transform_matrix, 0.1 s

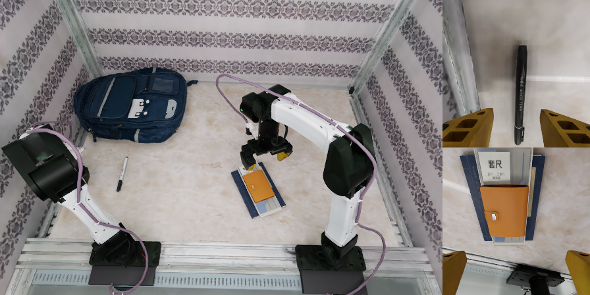R 254 -111 138, -18 -8 -98, 38 -93 1, 92. L 219 512 35, -2 -2 -100, 1 -100 2, 40. Camera -190 41 870, 56 -1 -83, 1 -100 3
right matrix: 0.908 0.379 -0.177 0.254 0.371 -0.925 -0.078 -0.111 -0.193 0.005 -0.981 0.138; gripper: 0.092
left matrix: 1.000 0.007 -0.022 0.219 0.007 -1.000 -0.017 0.512 -0.022 0.017 -1.000 0.035; gripper: 0.040

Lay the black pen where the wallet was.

right matrix: 0.908 0.379 -0.178 0.254 0.371 -0.925 -0.078 -0.111 -0.194 0.005 -0.981 0.138; gripper: 0.093
left matrix: 0.999 0.008 -0.048 0.208 0.006 -0.999 -0.039 0.494 -0.048 0.039 -0.998 0.095
